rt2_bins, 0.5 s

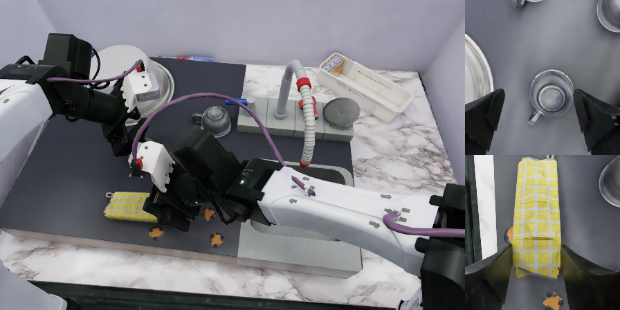R 225 138 140, 10 80 -59, 99 -16 -5, 57. L 389 210 170, 31 -61 -73, -92 -39 -6, 84. Camera 3 1 695, 52 1 -85, 1 -100 0

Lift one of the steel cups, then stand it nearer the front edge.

0 128 129 116 124 129 127 207 123 137 127 131 131 133 9
